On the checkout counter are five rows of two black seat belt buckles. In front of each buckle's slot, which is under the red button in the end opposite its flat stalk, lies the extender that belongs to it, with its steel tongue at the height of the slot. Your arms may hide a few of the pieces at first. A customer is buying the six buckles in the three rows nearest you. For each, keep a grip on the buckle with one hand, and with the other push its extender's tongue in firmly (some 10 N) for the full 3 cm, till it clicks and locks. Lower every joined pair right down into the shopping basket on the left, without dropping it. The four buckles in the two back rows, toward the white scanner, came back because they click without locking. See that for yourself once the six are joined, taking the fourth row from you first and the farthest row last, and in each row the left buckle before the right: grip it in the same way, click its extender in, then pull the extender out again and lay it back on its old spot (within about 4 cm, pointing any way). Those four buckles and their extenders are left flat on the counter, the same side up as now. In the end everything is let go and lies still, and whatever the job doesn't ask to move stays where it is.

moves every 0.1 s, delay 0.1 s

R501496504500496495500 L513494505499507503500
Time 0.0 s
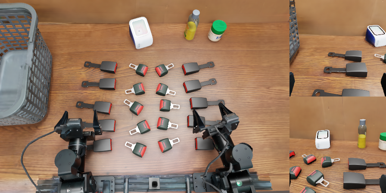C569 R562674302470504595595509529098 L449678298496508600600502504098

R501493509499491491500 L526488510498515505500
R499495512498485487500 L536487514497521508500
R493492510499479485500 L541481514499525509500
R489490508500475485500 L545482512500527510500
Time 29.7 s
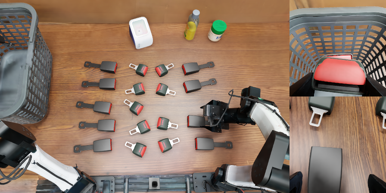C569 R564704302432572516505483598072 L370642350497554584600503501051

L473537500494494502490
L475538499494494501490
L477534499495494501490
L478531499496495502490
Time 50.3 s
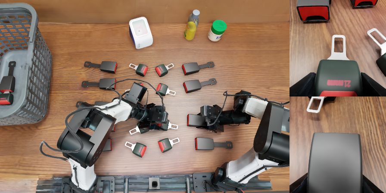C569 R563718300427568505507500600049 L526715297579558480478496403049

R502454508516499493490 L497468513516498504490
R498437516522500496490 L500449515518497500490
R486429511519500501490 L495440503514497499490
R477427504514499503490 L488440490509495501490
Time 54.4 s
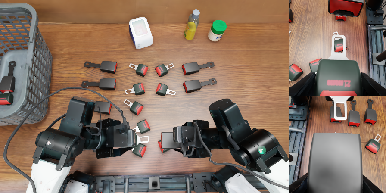C569 R529661271431572507498488599049 L494660272573568507505505400049

R497501497497501501490 L505489495502504495490
R497499497498500502490 L504490496501503496490
R496497497498499502490 L504490496501502497490
R496496496498499503490 L503491496501502497490
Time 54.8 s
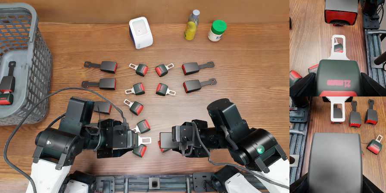C569 R528661271430571506498490599049 L495658271576564506503506400049

R495494496499499503490 L503491496501502497490
R495493496499499503490 L504491496500502497490
R497494497 L503492497
R498495499 L502493497
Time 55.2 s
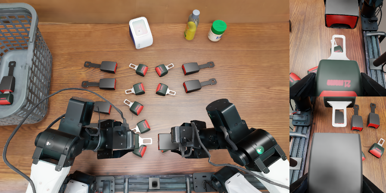C569 R527660270429570504497491600049 L496657271577563505502506400049

R499496500 L502493498
R499496500 L501493498
R499496500 L501494498
R499496500 L501495499
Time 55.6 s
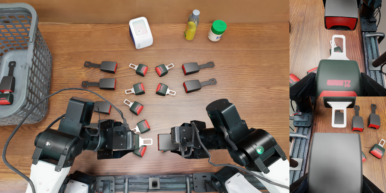C569 R527660270428570504497492600049 L496657270578562504501505400049

R499496500 L501497500
R500496500
R500497500
hold
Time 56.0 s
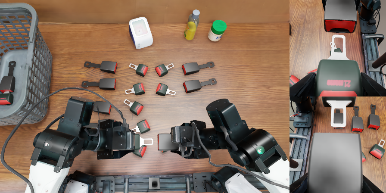C569 R527659270428569504497492600049 L496655270579562505501506400049

hold
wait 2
R498499498499500501490 L502501498499500500490
R496498495498499501490 L503501495497501500490
R496498494497499502490 L504501494497501500490
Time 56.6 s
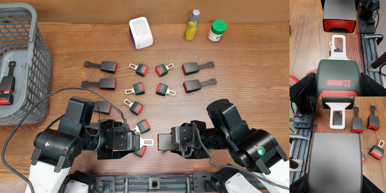C569 R526659269427569504497492600049 L496655270579562503500505400049

R496499494497499502490 L503501495497500500490
R498499497 L502501497
R499501498
R499502499
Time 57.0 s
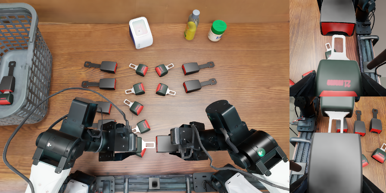C569 R525658268426567502496493600049 L498656268579562501499502400049

R500502499
R500502499
R500502500
R500502500
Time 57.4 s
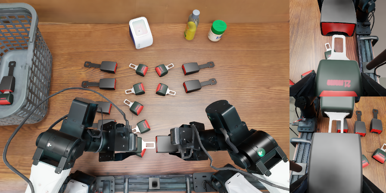C569 R525658268426567501496494600049 L498655268579562501500502400049

R500502500
R500502500
R500502500 L500502500
R500502500 L500502500
R500502500 L499502500
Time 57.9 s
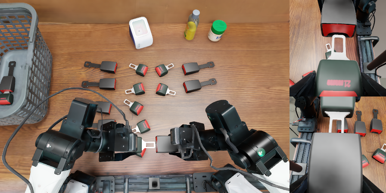C569 R525658268426567501496494600049 L498655268579561501500503400049

R500502500 L499502500
R500502500 L499502500
R500502500 L499502500
R500502500 L499502500
R500502500 L499502500
R500502500 L499502500
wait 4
L501500499499500500490
R500502499 L501499499498500500490
R500502499 L501499500497499499490
R500502499 L501498500497498499490
L501498500497499499490
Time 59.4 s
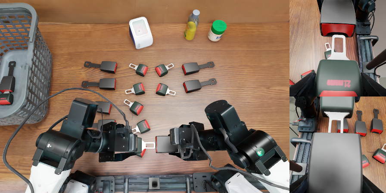C569 R525658268426567501496494600049 L498656268579562501500502400049

L501498500
L501498500
L502498500
L502497500
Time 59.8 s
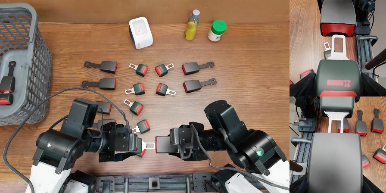C569 R525658268426567501496495600049 L498656267578562500500500400049

L502497500
L501497501
L501497500
L500498500
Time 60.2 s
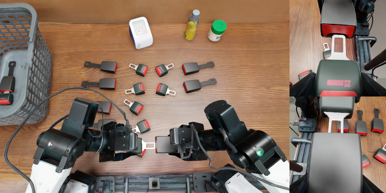C569 R525659268426567501496495600049 L498656267579562499501498400049

L500498500
L500498501
L500498500
hold
hold
L500498501
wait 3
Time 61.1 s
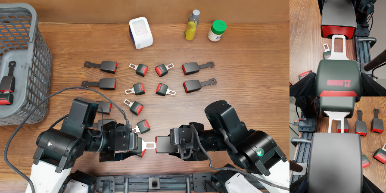C569 R525658268426567501496494600049 L498655268579561500501499400049

hold
R499500497498500500490 L501500499
R498500495496500500490 L501500498
R497499493494500500490 L502500496499501500490
R496499491493500500490 L504500494497501500490
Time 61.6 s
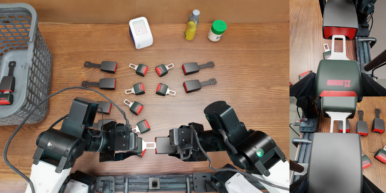C569 R525658267426567500496496600049 L498655267579561500500499400049

R494498488492500501490 L507499490495501499490
R493497486491499501490 L508497488493501498490
R490493484490498503490 L511493486491502496490
R489491483489496505490 L513490485491504493490
